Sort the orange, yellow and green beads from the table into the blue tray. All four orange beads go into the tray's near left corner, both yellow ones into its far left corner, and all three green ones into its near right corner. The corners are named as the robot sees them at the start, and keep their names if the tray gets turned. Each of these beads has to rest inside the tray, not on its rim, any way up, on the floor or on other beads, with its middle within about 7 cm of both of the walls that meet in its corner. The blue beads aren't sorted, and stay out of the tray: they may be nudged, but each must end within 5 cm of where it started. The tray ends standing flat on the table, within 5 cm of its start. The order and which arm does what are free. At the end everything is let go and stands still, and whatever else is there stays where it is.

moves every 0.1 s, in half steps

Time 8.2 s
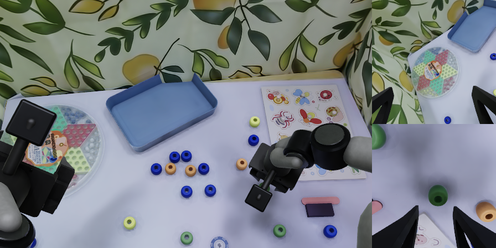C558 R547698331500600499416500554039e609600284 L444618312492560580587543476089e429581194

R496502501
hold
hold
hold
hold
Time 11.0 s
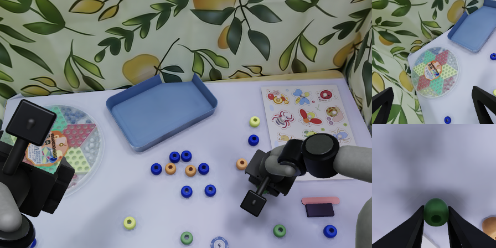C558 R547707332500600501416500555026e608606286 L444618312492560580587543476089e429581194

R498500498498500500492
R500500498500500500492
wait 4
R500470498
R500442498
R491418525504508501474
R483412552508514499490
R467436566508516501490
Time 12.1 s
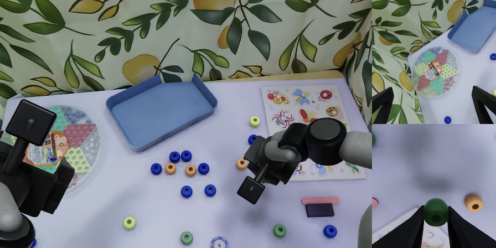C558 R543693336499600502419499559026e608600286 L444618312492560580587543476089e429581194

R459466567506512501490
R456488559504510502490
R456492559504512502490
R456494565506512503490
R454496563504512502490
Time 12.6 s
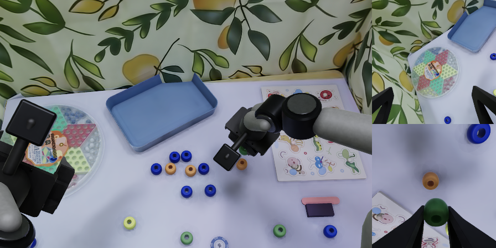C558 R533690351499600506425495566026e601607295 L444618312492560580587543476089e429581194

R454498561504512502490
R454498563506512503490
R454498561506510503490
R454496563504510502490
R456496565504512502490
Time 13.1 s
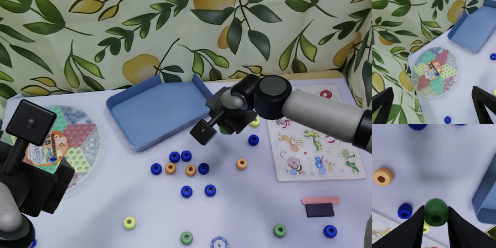C558 R524690364498600508431492572026e592614302 L444618312492560580587543476089e429581194

R456496565506512503490
R454496563506512503490
R452494564504512502490
R454494563504510502490
R452498562505510505490
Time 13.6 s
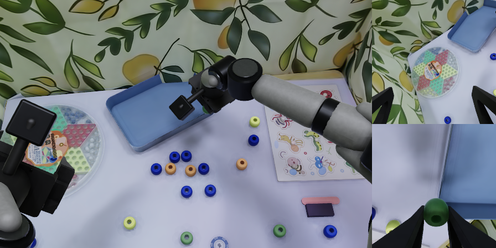C558 R513691381497599512440489579026e577620310 L444618312492560580587543476089e429581194

R452500562505510505490
R452504560505510505490
R458520545505506505490
R468530530505504505490
R479536520
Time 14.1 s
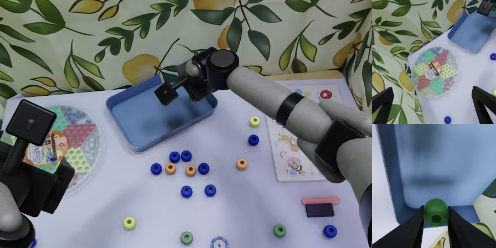C558 R506694392496599516446485583026e563623314 L444618312492560580587543476089e429581194

R486534514502504502490
R489518511
R491512507
R495514507
R499518504
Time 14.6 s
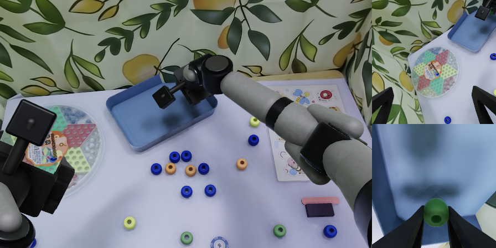C558 R504701394496599516448484584026e557625314 L444618312492560580587543476089e429581194

R498514502
R496510503
R497508506
R497510506
R499508506
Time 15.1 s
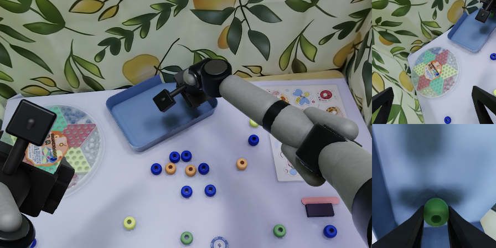C558 R504704394496599516448484584026e556626314 L444618312492560580587543476089e429581194

R498504504
R498500504
R498498504
R499498504
R499500504502500500515
R499500504502500500515
R498498502500500502513
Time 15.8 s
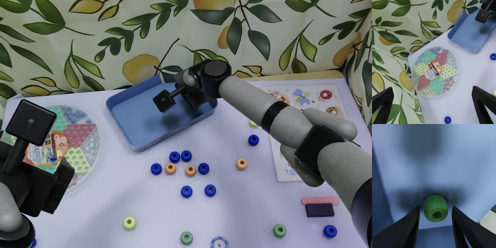C558 R504705394496598517448484584038e555626314 L444618312492560580587543476089e429581194

R500500502
hold
hold
hold
hold
R501476496
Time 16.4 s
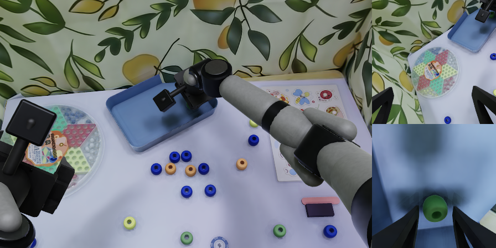C558 R503704394495598517448483583039e556626314 L444618312492560580587543476089e429581194

R501454492
R518434488
R536428488501502496500
R563452484499500496500
R579474480496500498500
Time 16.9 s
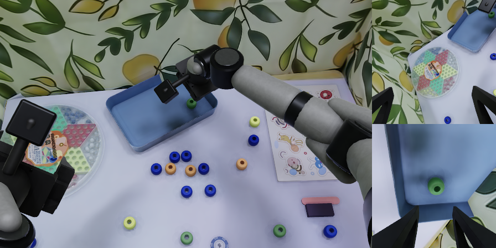C558 R507689390493598518446481582039e568621313 L444618312492560580587543476089e429581194

R588488477494500497500
R588498473494500497500
R582500472496496498500
R580506472
R582510476496498498500
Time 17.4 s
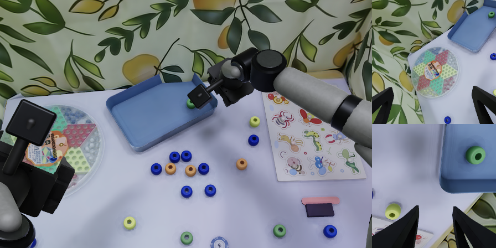C558 R526688384493599515443484581039e585617307 L444618312492560580587543476089e429581194

R580508476496498499500
R578506476496498499500
R573514479498498500500
R561520483
R548520486498498502500
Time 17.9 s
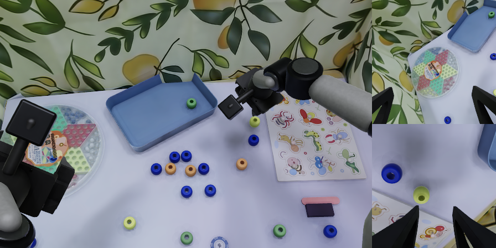C558 R541692379493599513441486579039e594614301 L444618312492560580587543476089e429581194

R538516489
R529510494
R523514497
R512518498
R508518499
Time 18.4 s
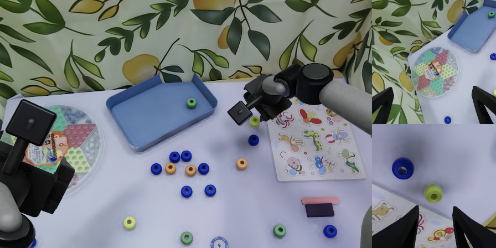C558 R546695378492599512441486579039e597614300 L444618312492560580587543476089e429581194

R506516501498500500500
R504512502
R501510504
R502512502
R504510502
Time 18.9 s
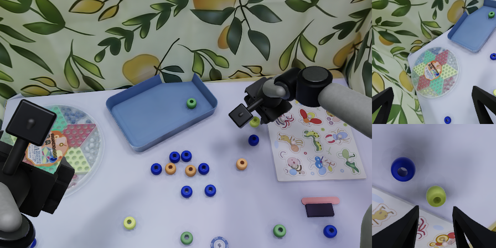C558 R546698378492599511441486579039e596616300 L444618312492560580587543476089e429581194

R502506500
hold
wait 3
R502504502
R501508504
R499512504
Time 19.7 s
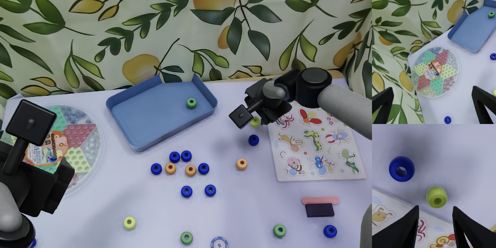C558 R547700378492599511441486579039e595617300 L444618312492560580587543476089e429581194

R498512504
R498512504
R498510502
R498510502
R498510502
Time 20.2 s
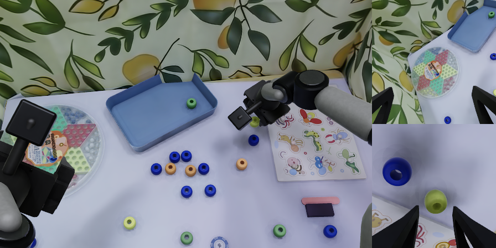C558 R547702379492599511441486579039e594618301 L444618312492560580587543476089e429581194

R498512502
R498512502
R498512500
R498512500
R498512502
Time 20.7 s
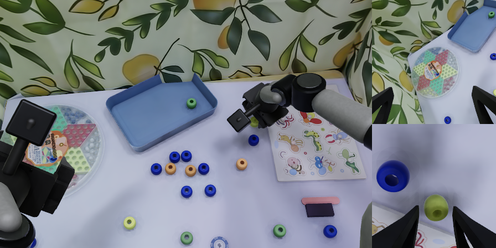C558 R546705379492599511441486579039e593620301 L444618312492560580587543476089e429581194

R498512502
R498506502
hold
R500500502
R500500502500498500479
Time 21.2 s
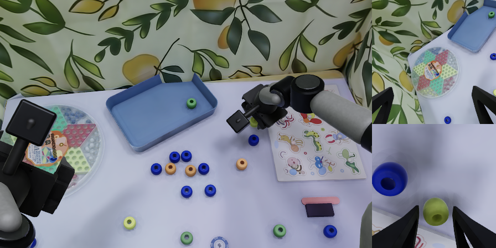C558 R546707380492599511441486579034e592621301 L444618312492560580587543476089e429581194

R500500500500498500479
R500500500500500500489
R500500500500500500492
R500500500500500500492
R500500500500500500492
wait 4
R500468500
R500434500
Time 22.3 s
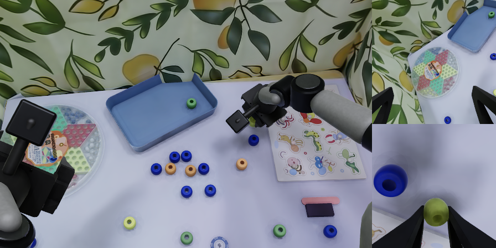C558 R545704379491599511440486578026e592620301 L444618312492560580587543476089e429581194

R473412507506500503490
R450412512510500503490
R431448505508498503490
R425482501504498502490
R423498500502498502490
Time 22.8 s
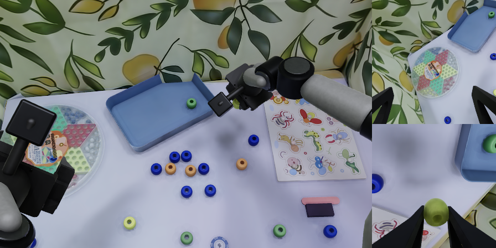C558 R531689382487597519440477577026e592616303 L444618312492560580587543476089e429581194

R450500498
R451500502502498500490
R447502505504500501490
R425502505506498503490
R444500499
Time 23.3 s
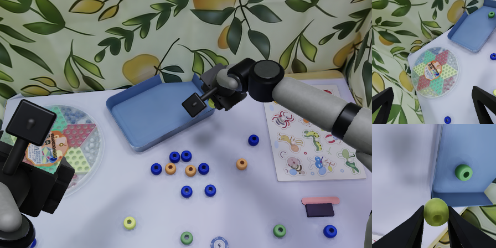C558 R516689383484596522439473574026e584620307 L444618312492560580587543476089e429581194

R447502501504500502490
R444502509506502501490
R423502506506498503490
R437500500503496504490
R447500503504498502490
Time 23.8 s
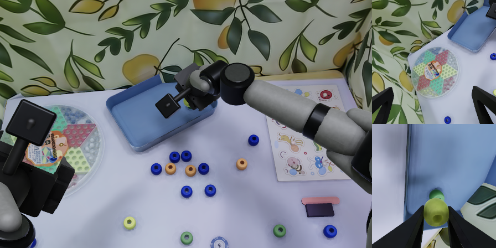C558 R501689385482595526438469572026e575623310 L444618312492560580587543476089e429581194

R446504509506500501490
R425502507506500503490
R437496500503498504490
R441498501504498502490
R443504507506500501490
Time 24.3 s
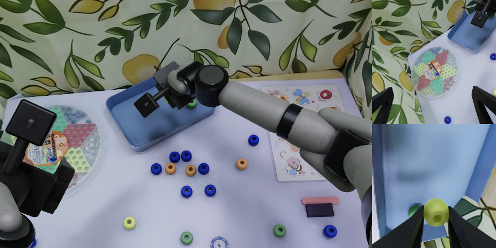C558 R489689386481594529439465571026e566625312 L444618312492560580587543476089e429581194

R425502507508498503490
R437496500505496505490
R443502501504498502490
R443510507504500501490
R425508505505500505490
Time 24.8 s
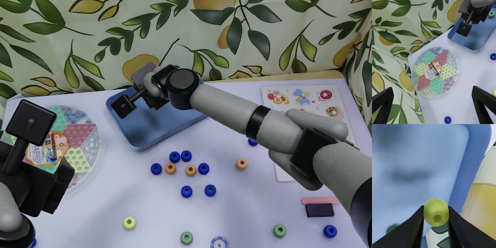C558 R474691389479592535438460568026e552627313 L444618312492560580587543476089e429581194

R436498498505498505490
R454516500503498504490
R473538505504500501490
R476548499
R469536494500498502490
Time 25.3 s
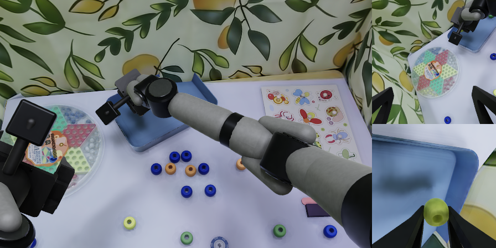C558 R464697390478590538439457566026e541628312 L444618312492560580587543476089e429581194

R472514496
R486512496
R498518500
R500524498
R499520496
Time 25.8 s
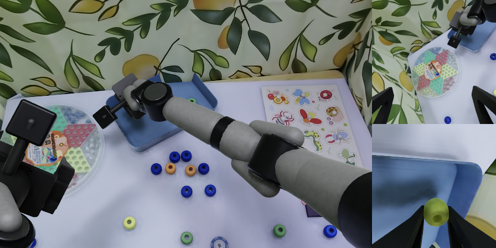C558 R462701390477589538439456566026e537629311 L444618312492560580587543476089e429581194

R495512495
R496512498
R498514500
R498514498
R497508496
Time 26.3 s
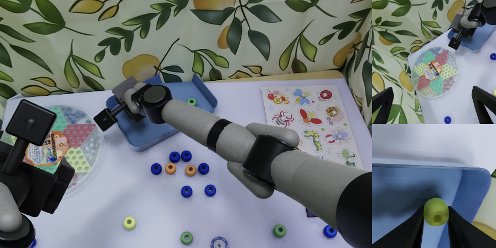C558 R462704390476589538439456566026e535629311 L444618312492560580587543476089e429581194

R496504498
hold
hold
R498502498500498500514
R498502498500498500514
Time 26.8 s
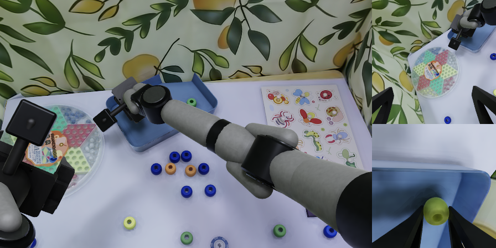C558 R462704390476589538439456565033e534629311 L444618312492560580587543476089e429581194

R500502498500500500511
hold
hold
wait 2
R503484494
R505466489
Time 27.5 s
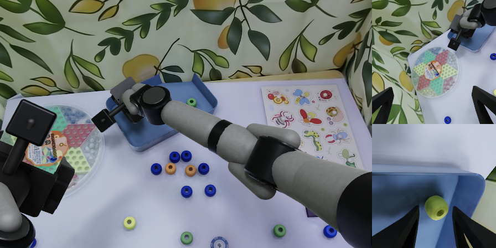C558 R460702388475589538439454565038e537629311 L444618312492560580587543476089e429581194

R516462488
R525462495
R527454475497502496500
R524442453493502495500
R522456440493502495500
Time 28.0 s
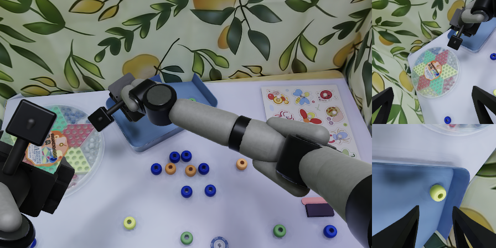C558 R462691381475590536438456566038e548629312 L444618312492560580587543476089e429581194

R522480436493504493500
R521498428491504493500
R514500449493502495500
R512500453492504497500
R514504439491504495500
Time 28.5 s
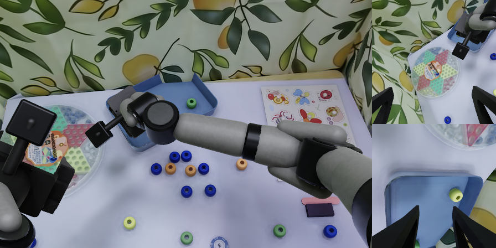C558 R465687368479592533439461569038e555629311 L444618312492560580587543476089e429581194

R510506421489502495500
R507504446493502495500
R510502453495504495500
R512502439493504495500
R508500422491500495500
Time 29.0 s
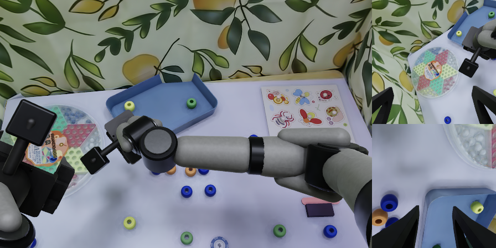C558 R466688348482595526439469573038e558629310 L444618312492560580587543476089e429581194

R508500453495502495500
R511498457495504495500
R511500441495504495500
R506500422493500495500
R504500450495500495500
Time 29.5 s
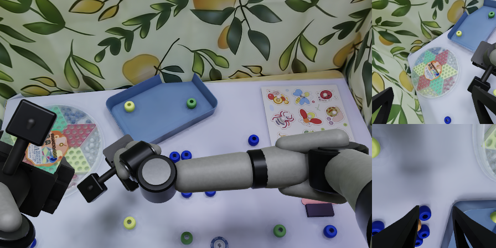C558 R468689334485597521439474575038e559629310 L444618312492560580587543476089e429581194

R506496456495502495500
R506496440494504497500
R502498420492500497500
R501498448494500497500
R500508456495502495500
